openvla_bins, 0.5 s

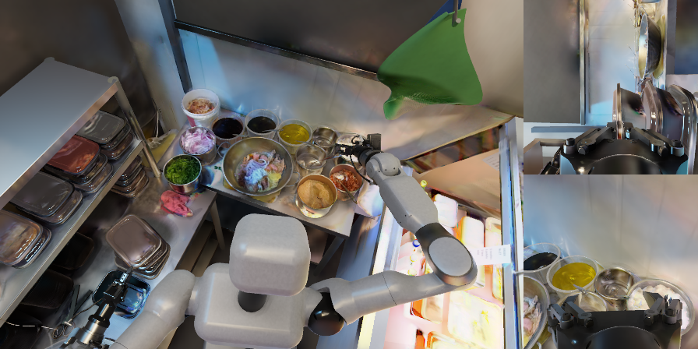R 347 -131 1253, -17 -36 92, 98 -13 13, 88. L -452 324 1053, 37 -79 48, -2 51 86, 7. Camera 1276, 3 -54 -84

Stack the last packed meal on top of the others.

128 128 128 128 128 128 255 128 131 133 128 128 128 0
